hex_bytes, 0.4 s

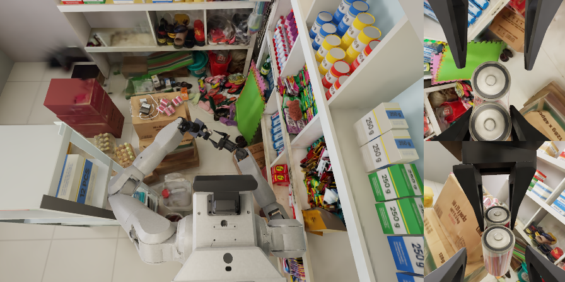R 20 1207 556, -82 4 57, 48 -50 72, 56. L -28 1201 587, 56 80 23, -47 53 -71, 34. Camera 1358, 1 92 39, 100 -1 0

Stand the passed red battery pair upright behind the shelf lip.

80580188580080080060A800800800800800800CA1
